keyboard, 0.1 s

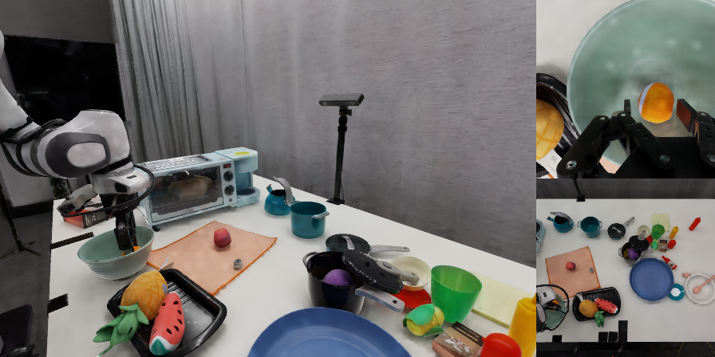R -365 353 588, 0 100 0, -37 0 93, 60. Camera 408, -1 29 96, 100 5 0

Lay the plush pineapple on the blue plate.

> d2 r16 s4 q4 z3
